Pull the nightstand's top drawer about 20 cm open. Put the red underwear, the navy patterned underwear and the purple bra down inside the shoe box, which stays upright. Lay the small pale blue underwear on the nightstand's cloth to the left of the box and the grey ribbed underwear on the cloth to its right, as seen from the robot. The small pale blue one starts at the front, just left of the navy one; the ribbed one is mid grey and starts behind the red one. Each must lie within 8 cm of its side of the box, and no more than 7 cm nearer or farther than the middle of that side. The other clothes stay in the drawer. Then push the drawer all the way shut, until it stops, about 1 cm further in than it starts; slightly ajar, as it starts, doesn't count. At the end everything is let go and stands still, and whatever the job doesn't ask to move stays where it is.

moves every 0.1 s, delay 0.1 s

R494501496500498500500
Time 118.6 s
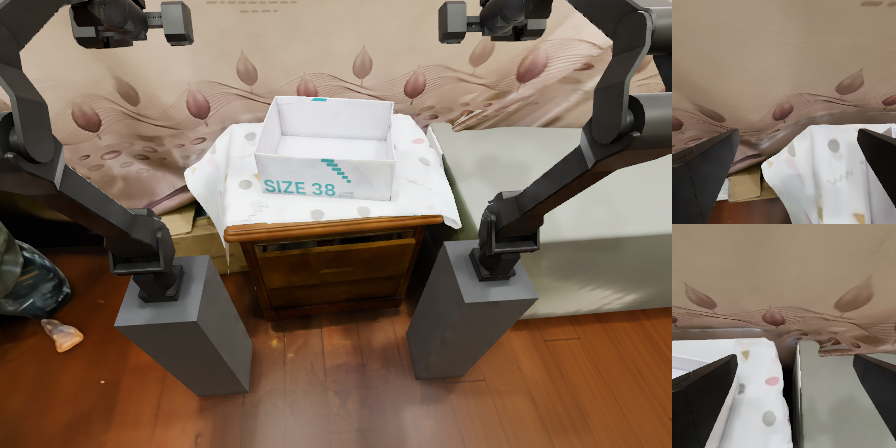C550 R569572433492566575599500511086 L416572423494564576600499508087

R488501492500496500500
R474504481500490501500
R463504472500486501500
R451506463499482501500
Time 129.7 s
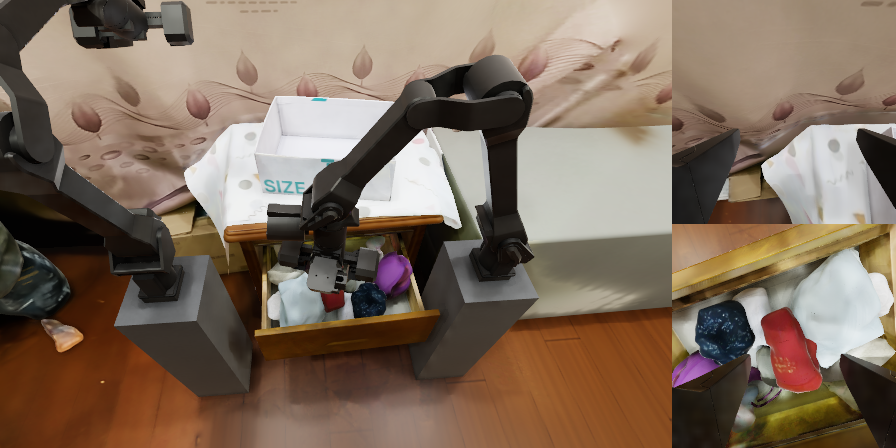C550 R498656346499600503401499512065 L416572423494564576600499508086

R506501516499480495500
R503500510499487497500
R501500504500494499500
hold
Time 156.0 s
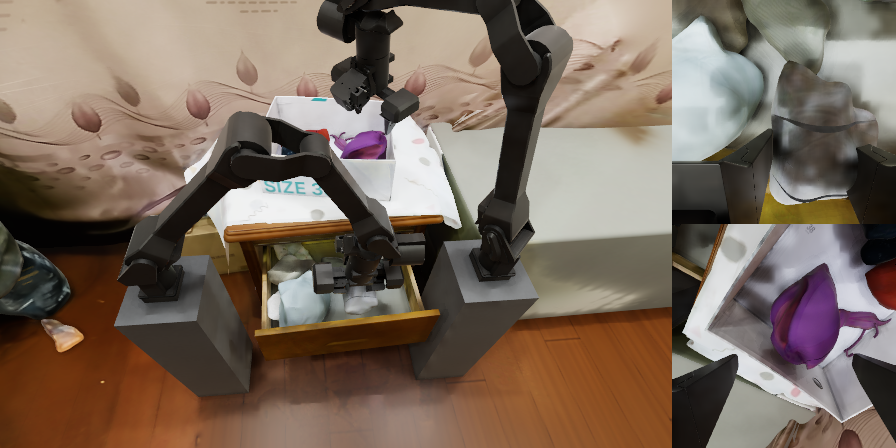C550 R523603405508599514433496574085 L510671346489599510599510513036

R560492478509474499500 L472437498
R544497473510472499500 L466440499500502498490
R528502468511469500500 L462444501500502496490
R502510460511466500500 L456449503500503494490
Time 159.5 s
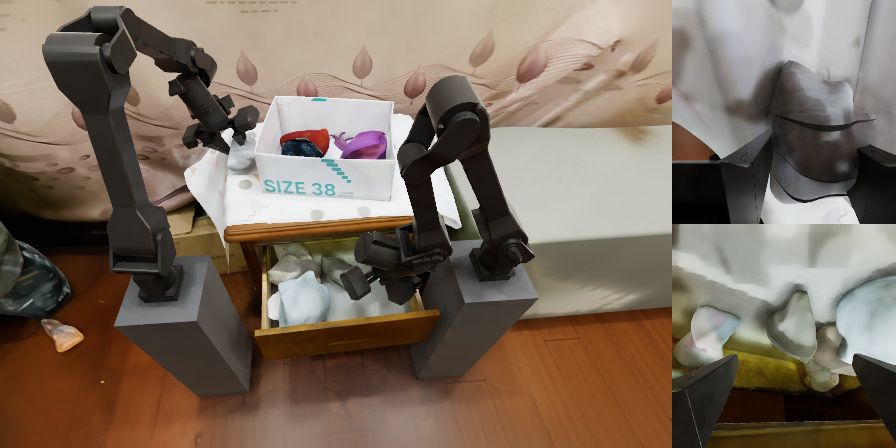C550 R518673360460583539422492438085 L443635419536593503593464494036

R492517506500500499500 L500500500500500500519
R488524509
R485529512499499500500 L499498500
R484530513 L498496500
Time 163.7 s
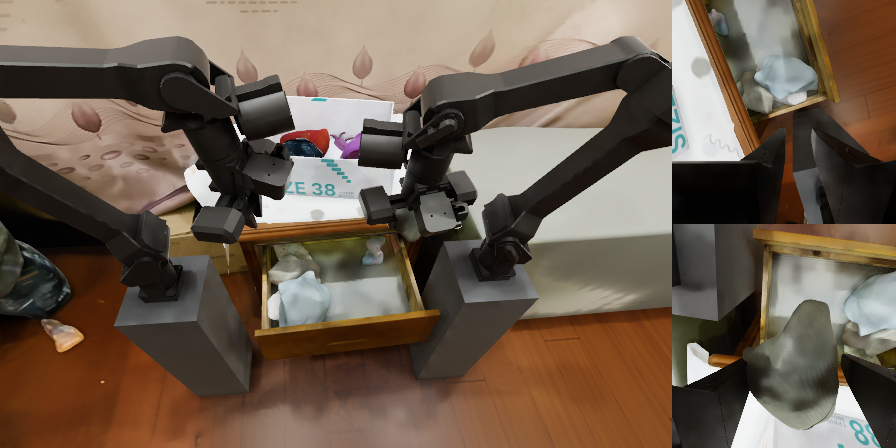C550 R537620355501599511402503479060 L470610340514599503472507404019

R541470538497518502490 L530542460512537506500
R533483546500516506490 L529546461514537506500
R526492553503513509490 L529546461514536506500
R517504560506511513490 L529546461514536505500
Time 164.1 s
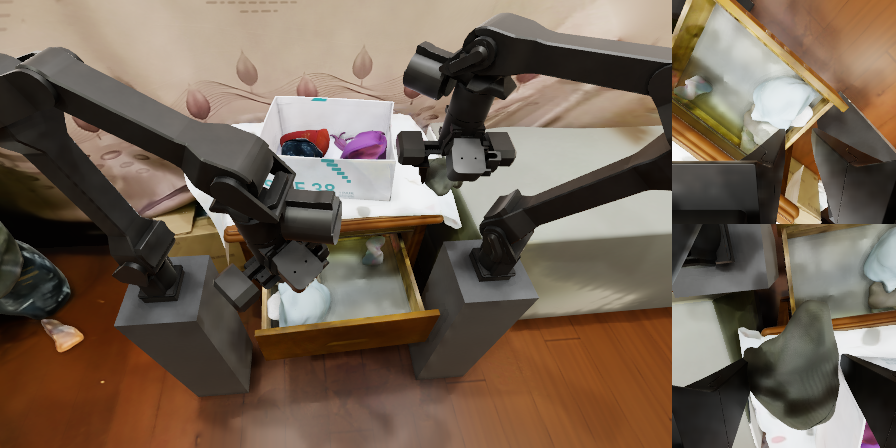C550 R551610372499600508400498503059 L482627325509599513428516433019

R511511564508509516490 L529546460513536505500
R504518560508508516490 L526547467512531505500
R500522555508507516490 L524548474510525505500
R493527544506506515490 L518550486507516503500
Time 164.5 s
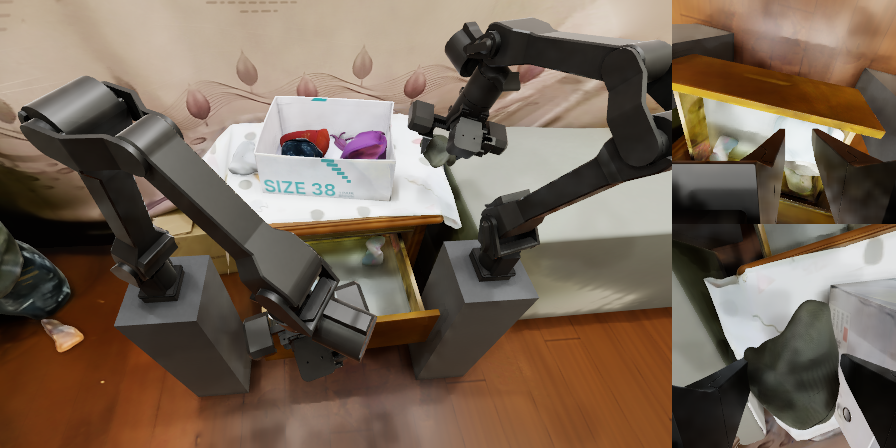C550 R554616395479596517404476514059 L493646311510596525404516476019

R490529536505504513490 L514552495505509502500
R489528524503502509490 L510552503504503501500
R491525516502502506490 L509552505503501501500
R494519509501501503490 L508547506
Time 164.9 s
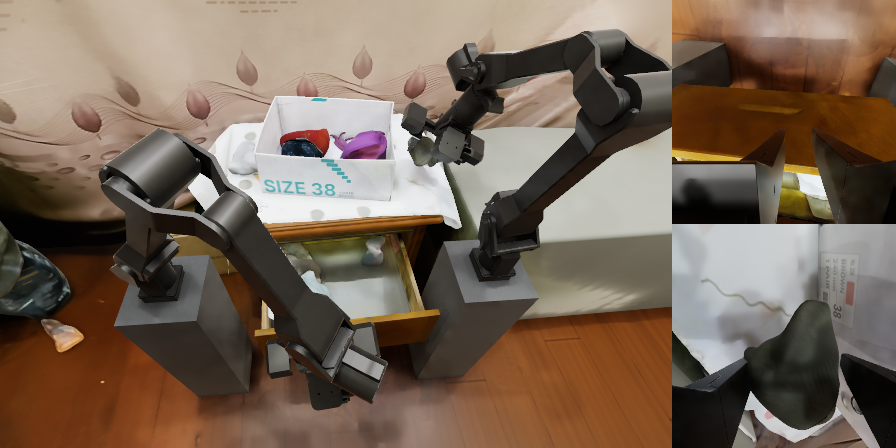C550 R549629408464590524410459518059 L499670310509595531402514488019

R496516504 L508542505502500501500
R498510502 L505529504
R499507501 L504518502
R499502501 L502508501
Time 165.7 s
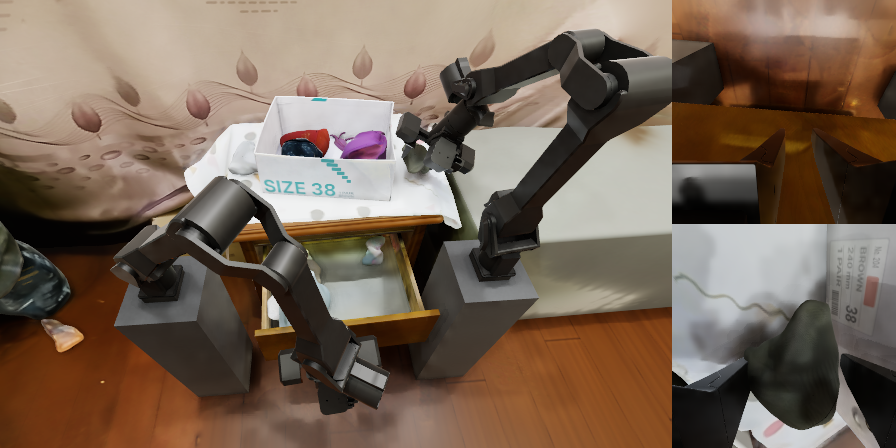C550 R548633410463590525411458518059 L500683312508594532402513488019

R500501499500500500527 L500501504502499500500
R501500499500500499526 L499502508503499501500
R502499500501500500505 L499503512504499501500
R503499501 L499504515506499501500
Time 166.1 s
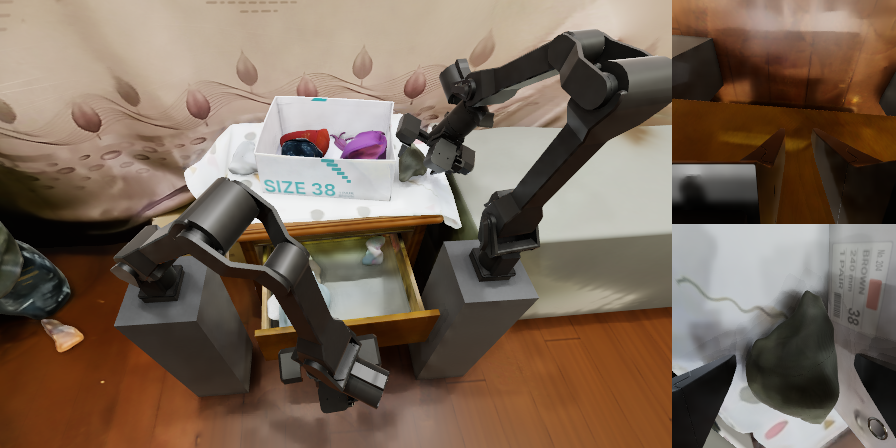C550 R548634409464590525411459519087 L500684314508594535402513487019

R502500500 L498504517507500502500
R501499500 L499504523505500501500
R501499499 L498503528504499501500
R501495498 L496503535
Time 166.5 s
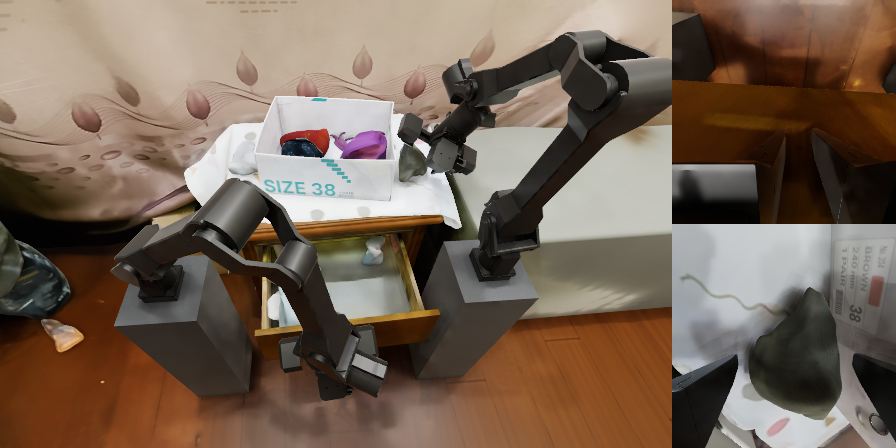C550 R549633409463589525411458519085 L499685321505591541401511488019

R502491497 L497501540
R504482496 L495500544
R507477495 L495501544
R511469491 L495500544
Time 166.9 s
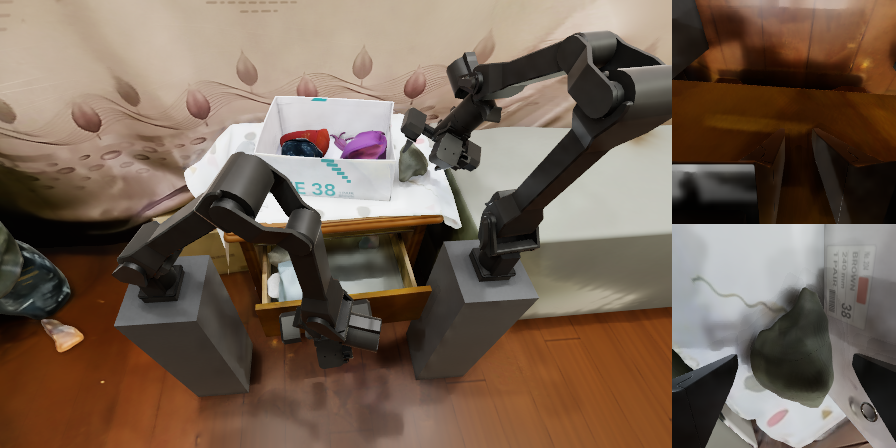C550 R551629408463589525411458519085 L497686336505591542401511487020

R514463488500500499500 L496500544
R519457486497504497500 L495500544
R522455486495507494500 L496499544
R521460489493510492500 L495500539
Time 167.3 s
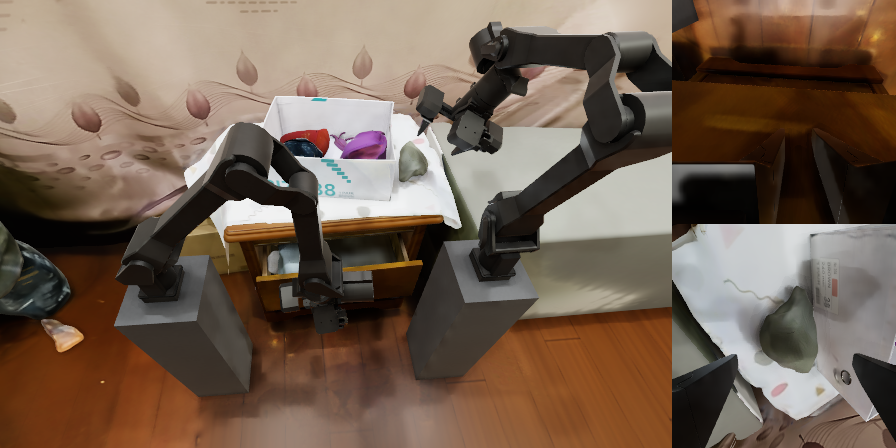C550 R557613404466591524411461522085 L495686353505591541401511487020

R520466492491513490500 L496500534
R514477495492511492500 L496500525
R510486498495507494500 L497499519
R504495499498503498500 L498500514
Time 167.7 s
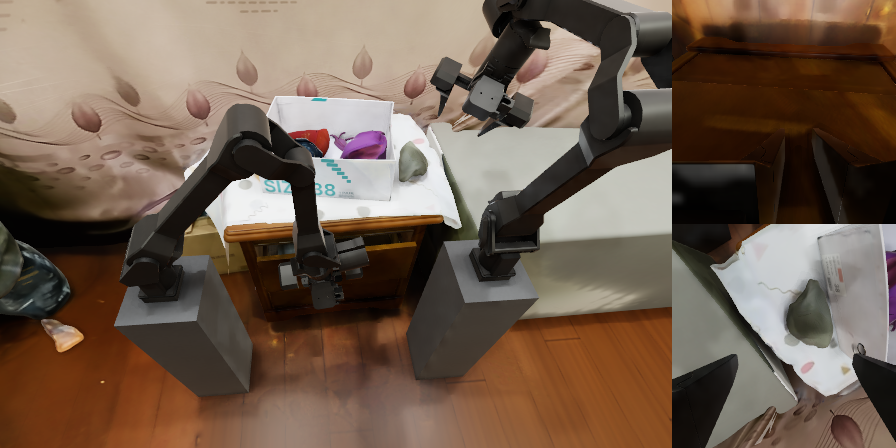C550 R564601402481596519411475539085 L494686365505591541401511487020

R501498499 L498500512
R500500500 L498500511
L499500511
L499500510
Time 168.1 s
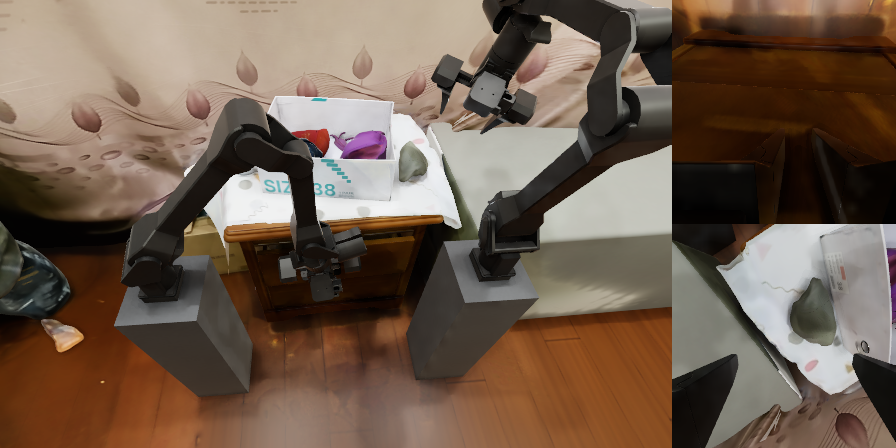C550 R564600402482597518412477540085 L493686369505591540401511487020

L498500509
L499499508
L499500507
L498500506
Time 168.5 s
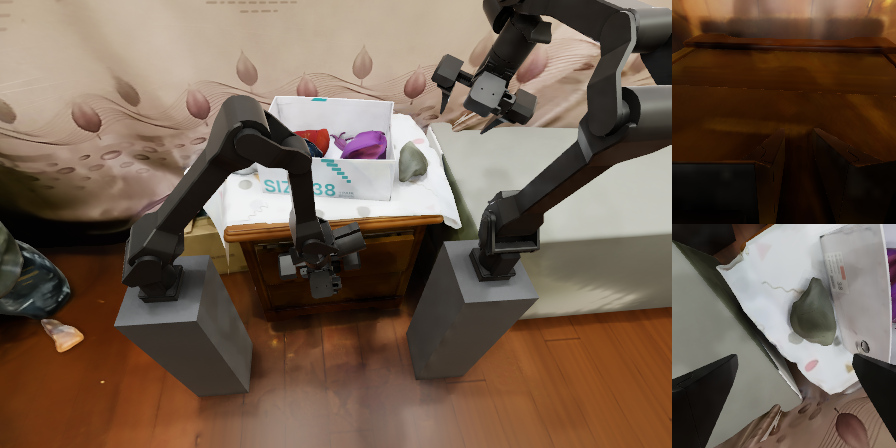C550 R564600402482597518412476540085 L493686370506592538401511488020

L499499506
L499499506
L499500506
L498500506
L499499506
L499499506
L499500506
L499500506
L499500506
L499499506
L499499506
L499500506
L499500503
L500499500
L500499492
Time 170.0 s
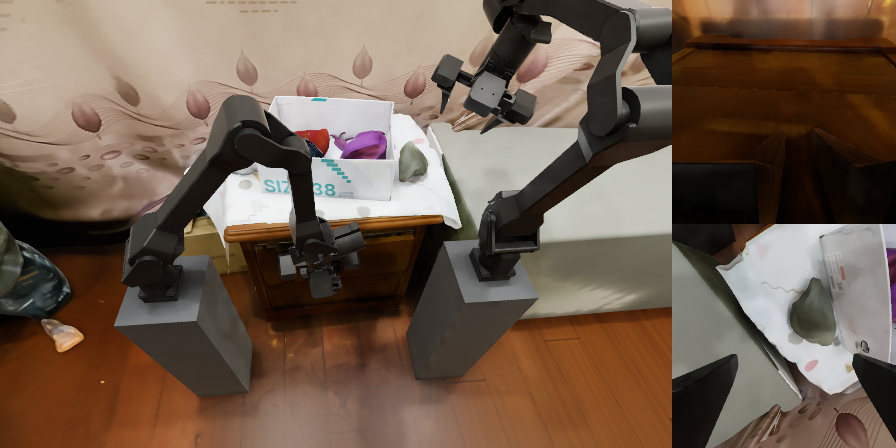C550 R564600402482597518412476540085 L493686370505592538401510488020

L501500484
L500497474
L501494467499500500500
L497487463497501500540
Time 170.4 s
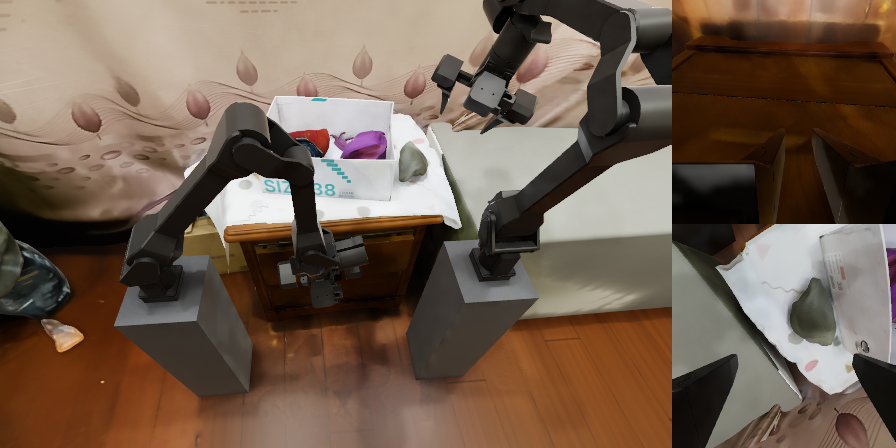C550 R564600402482597518412476540085 L493685363504591541401510487020

L495481461495501499540
L493479464494501499540
L494479468494500500531
L495485479496500500517
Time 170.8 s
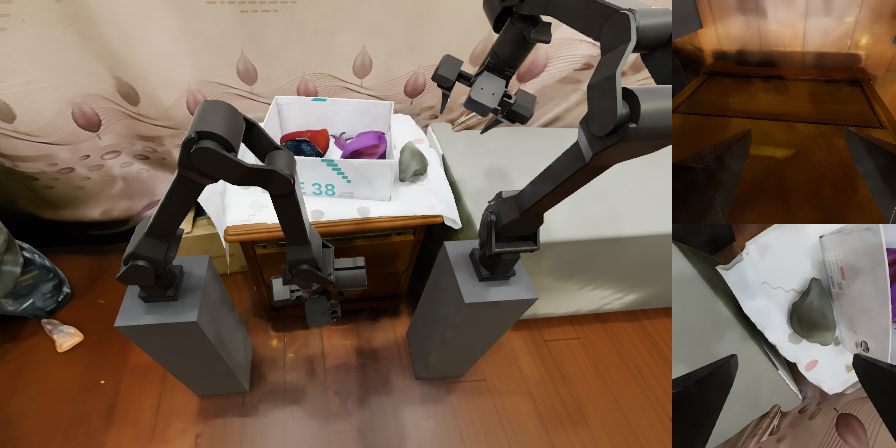C550 R564600402482597518412476540085 L492678349506593535401511488076

L497490486
L499496495
L500498498
hold
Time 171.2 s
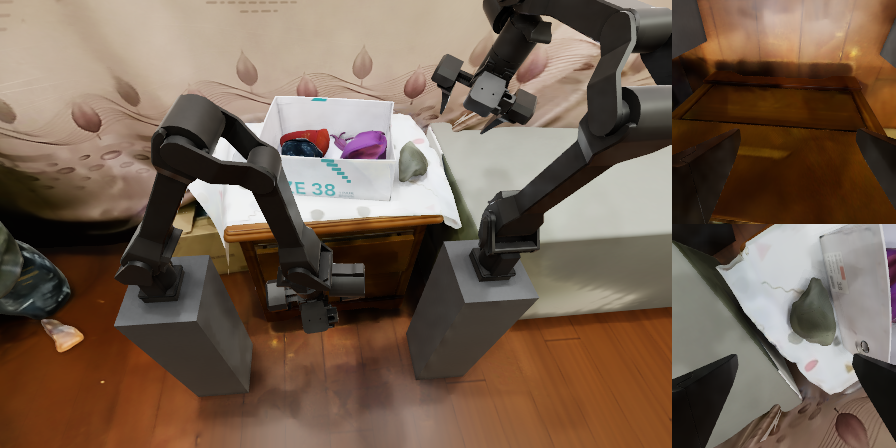C550 R564600402482597518412476540085 L491674344506594533401510488085

hold
hold
hold
hold
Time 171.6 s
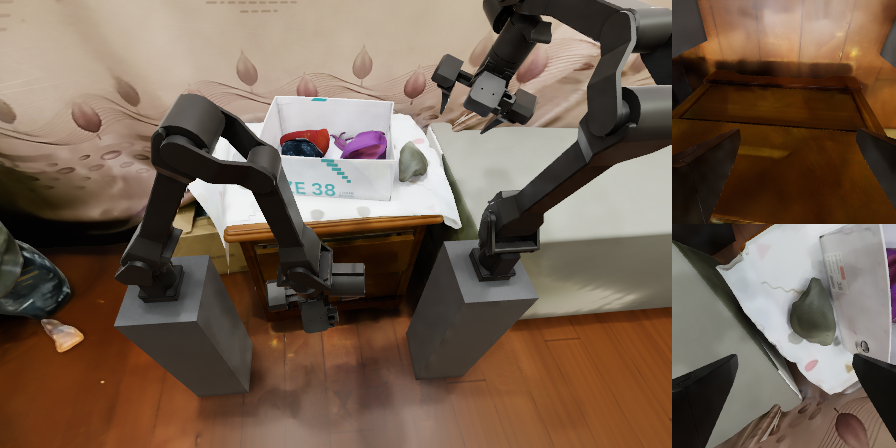C550 R564600402482597518412476540085 L491674344506594533401510487085

hold
hold
hold
hold
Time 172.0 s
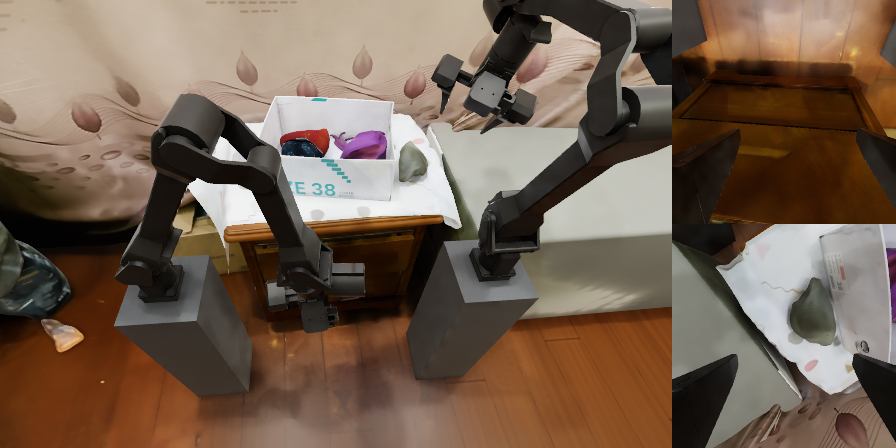C550 R564600402482597518412476540085 L491674344506594533401510487085

hold
hold
hold
hold
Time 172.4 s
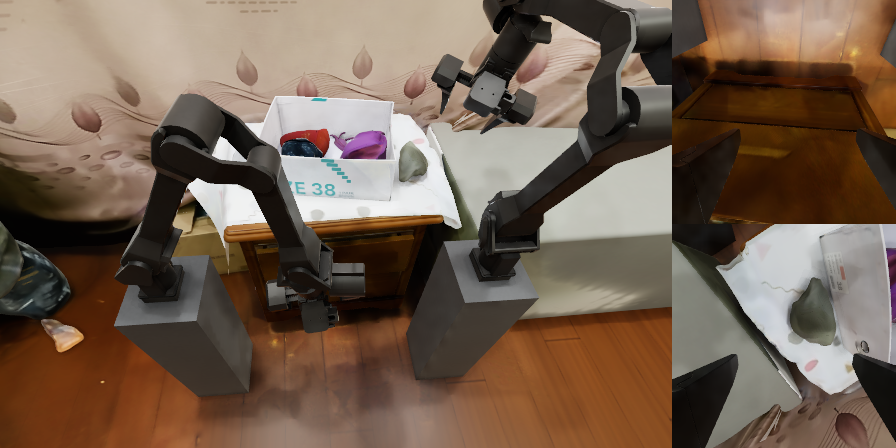C550 R564600402482597518412476540085 L491674344506594533401511487085

done
